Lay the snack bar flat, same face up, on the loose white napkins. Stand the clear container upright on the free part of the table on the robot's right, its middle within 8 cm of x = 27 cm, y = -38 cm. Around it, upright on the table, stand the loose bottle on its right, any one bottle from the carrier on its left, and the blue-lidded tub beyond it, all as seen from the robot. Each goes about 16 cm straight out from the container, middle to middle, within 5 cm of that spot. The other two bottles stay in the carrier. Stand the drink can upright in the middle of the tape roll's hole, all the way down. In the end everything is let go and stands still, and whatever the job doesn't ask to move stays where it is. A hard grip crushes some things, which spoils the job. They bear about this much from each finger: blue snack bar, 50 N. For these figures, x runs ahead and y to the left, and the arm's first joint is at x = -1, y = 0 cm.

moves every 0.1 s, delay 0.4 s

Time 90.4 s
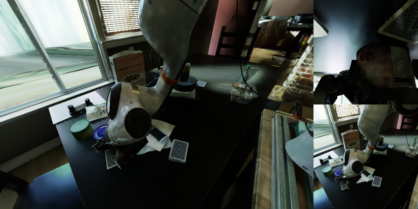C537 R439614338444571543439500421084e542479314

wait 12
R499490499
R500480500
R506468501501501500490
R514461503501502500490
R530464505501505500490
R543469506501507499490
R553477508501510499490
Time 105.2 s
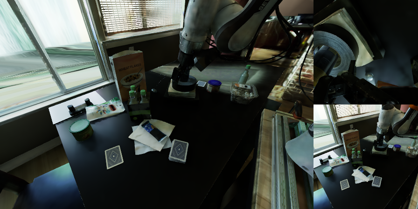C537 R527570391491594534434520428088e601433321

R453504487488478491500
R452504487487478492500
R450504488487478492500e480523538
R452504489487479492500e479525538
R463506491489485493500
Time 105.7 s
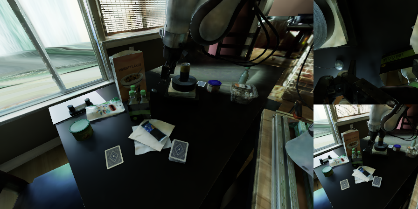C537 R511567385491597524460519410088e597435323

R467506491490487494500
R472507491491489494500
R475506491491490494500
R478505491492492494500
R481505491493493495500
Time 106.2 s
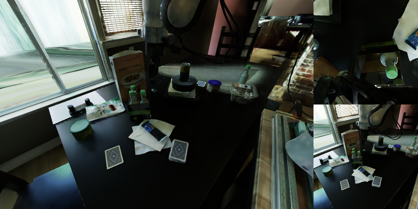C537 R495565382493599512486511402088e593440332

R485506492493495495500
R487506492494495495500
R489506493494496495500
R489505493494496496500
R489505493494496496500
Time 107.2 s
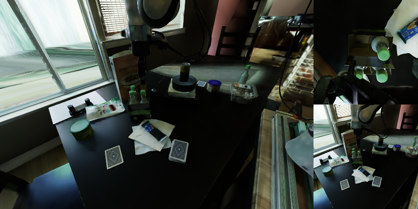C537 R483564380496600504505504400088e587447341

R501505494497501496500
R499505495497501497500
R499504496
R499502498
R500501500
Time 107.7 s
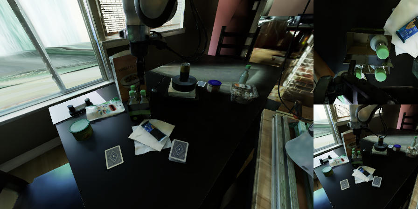C537 R482565380498600502507502400088e586448342

hold
hold
hold
hold
hold
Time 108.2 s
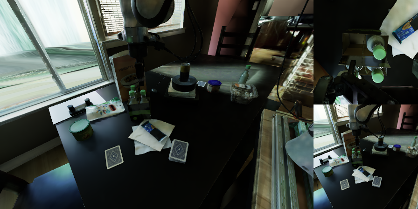C537 R482566378500600499506499400088e585450343

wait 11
R500512500501500500462
R499522500501500500462
R498528499501499500464
R495531500501499501474
R493531501501499502483
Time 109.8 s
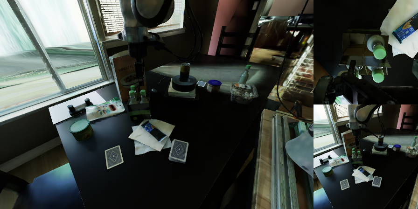C537 R482566378500600499506499400087e585450343

R492529502500499502492
R492526503
R492522503
R491520504501499503500
R491518504501499503500
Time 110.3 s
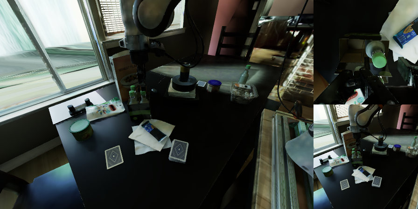C537 R483573377502600499505499400050e583452344

R491516503
R491515502
R491515502
R491514502
R492512503
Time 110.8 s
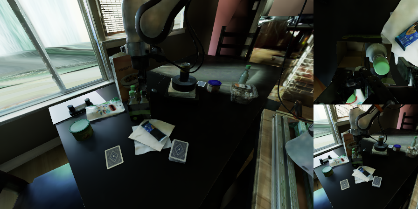C537 R484578378502600499505499400049e582454346

R492511503
R492510503
R491509503
R491509502
R493508502
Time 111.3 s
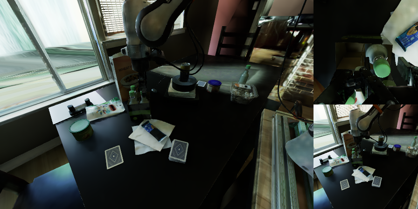C537 R483579378502600499505499400049e581455346

R494506501
R496503502
R497500502
R498498501
R499497500
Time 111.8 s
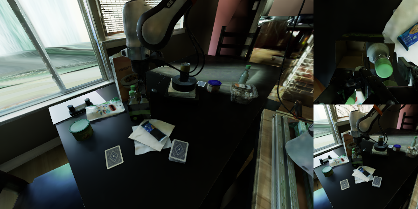C537 R482581378500600500506500400049e581456347

R500498499
R501499499
R502499499
R502499499
R502499499
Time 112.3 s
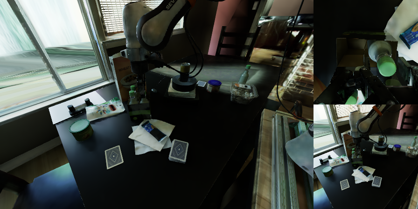C537 R481582379499600500506500400049e580457348

R502499499
R502499499
R502499499
R502499499
R502499499
R502499499
R502499499
R502499499
R502499499500500499460
R502499500500500499460
R502499500500500499463
R501499501500500500473
R500499501500500500482
R500499501500500500485
R500499501500500500485
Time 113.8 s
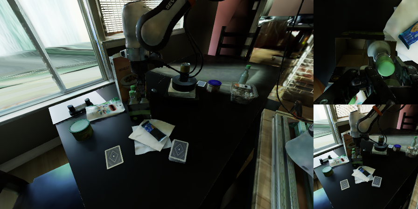C537 R481582378500600500506500400032e580457348

R500499501500500500485
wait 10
R500485500
R500472500
R500450499
R500434498
R501422498
R503417498
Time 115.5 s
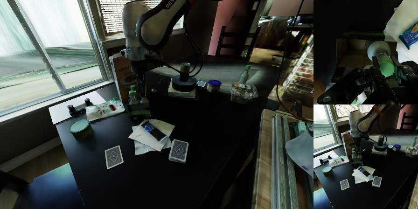C537 R481581379500600500506500400025e581456347

R505419498
R506423498
R513445499499501501490e514476470
R519464500499502501490e514479472
R532488502499504501490
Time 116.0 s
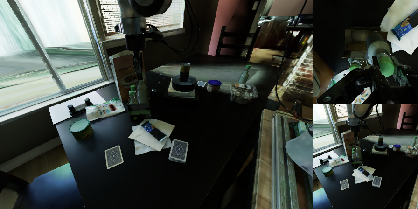C537 R481556379501600500505500400025e586448340

R543504503499505500490
R551513504500506500490
R552516505501507502490
R551516505502507503490
R551514505503507503490
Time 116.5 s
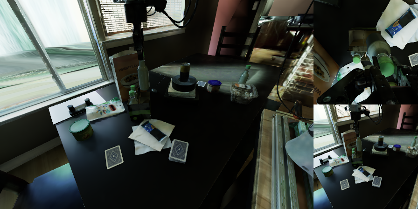C537 R486538378501600500502500400025e591439330

R551513505503507503490
R551512505503507503490
R551511506504507503490
R551511506504507502490
R550511506504507502490
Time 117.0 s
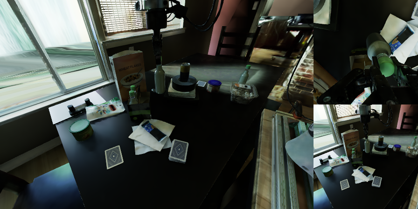C537 R504543379502600497493497400025e597434322

R549511506504507503490
R549511507504507503490
R549511508505507503490
R549511508505507503490
R548510507504507503490
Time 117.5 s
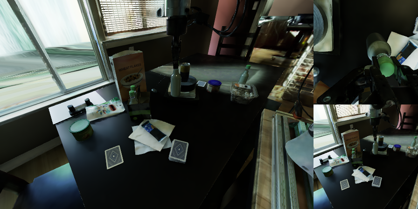C537 R522549379503600496483497402025e601430310

R548510507504507503490
R548510507504507502490
R548511508504507502490
R548511507504507502490
R547511507504507503490
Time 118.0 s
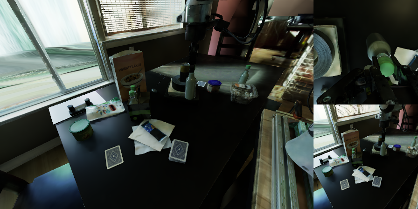C537 R540554380502600496473497404025e602429301

R547511508504507503490
R547511508505506502490
R548511508505506502490
R547512507504506502490
R547512507504507502490
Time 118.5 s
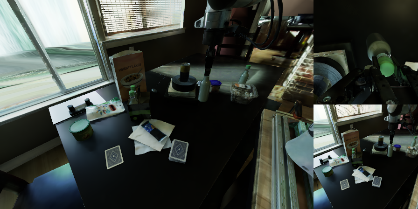C537 R558559381502600496463497407025e604428296

R547511507504507502490
R547511508504507502490
R548511508504507502490
R548512508504507501490
R548513508504506501490
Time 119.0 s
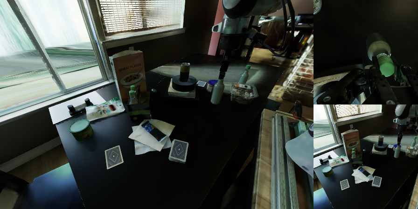C537 R576564382502600497454498411025e605428294

R548513507504506501490
R534510507503503500490
R529514507503503500490
R524518508503502500490
R524521508503501500490
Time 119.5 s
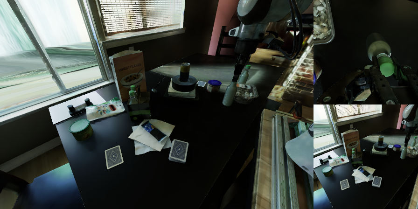C537 R594569383500600497445498417025e607428295

R520519507
R514519507
R509518508
R506518507
R505517507
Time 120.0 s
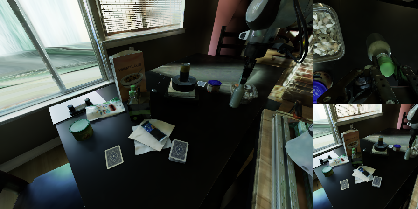C537 R603573383500600498440498420025e608428298

R505516507
R505516507
R505515507502500499490
R504514506
R503511506
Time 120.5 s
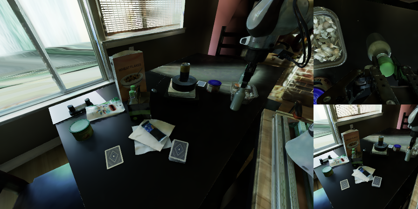C537 R606578383499600498440498420025e610428304

R501508507
R501506507
R501504507
R501504508
R501503508
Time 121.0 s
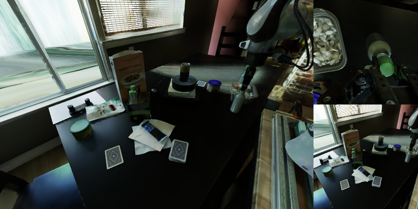C537 R607582383500600498441498420025e611429309

R501503506
R500503504
R499502502
hold
hold
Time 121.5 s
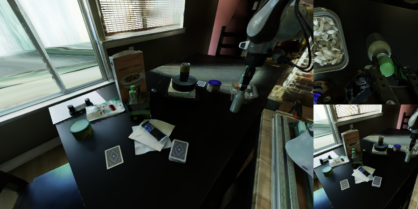C537 R607582384500600499440500420025e612429310

hold
R499501501500500501540
R499501500500500501540
R499501500500500501538
R499500499500500500529
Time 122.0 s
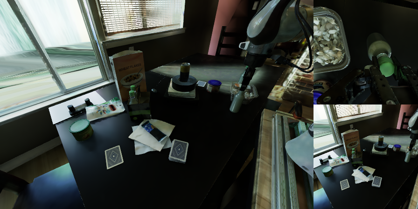C537 R607583385500600500440500420025e612429311

R500500499500500500521
R500499499500500500512
hold
hold
hold
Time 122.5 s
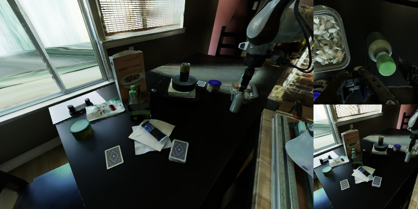C537 R607583385500600500440500420057e612429312

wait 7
R501491499
R501482499
R501467498
R500455497
R499439498
R499429497
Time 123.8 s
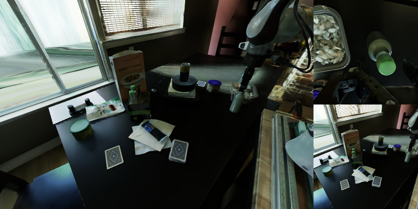C537 R607583385500600501440500420065e612429310

R499444497
R500463496
R500483494
R500496493
R500501493498499502500
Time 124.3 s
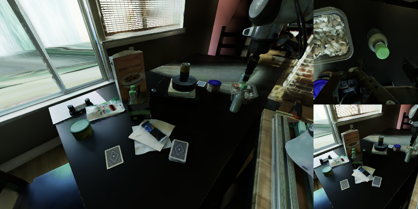C537 R607567386500600500439500420065e608428295

R499501494498499502500
R499500496
R499500498
hold
hold
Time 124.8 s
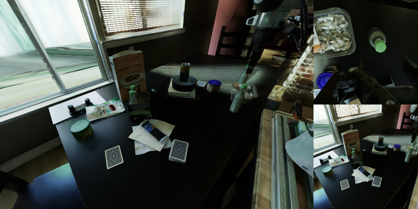C537 R607560385501600501440502420065e606429286

hold
hold
hold
hold
hold
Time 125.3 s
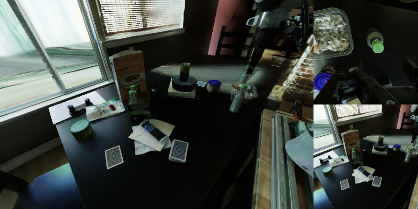C537 R607560385500600500440500420065e607429286

hold
hold
hold
hold
hold
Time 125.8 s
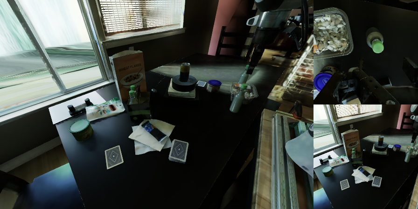C537 R607560385500600500440500420065e607429286

hold
hold
hold
hold
hold
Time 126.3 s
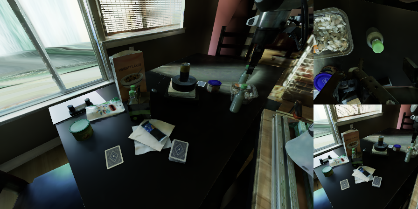C537 R607560385500600500440500420065e607429286

done
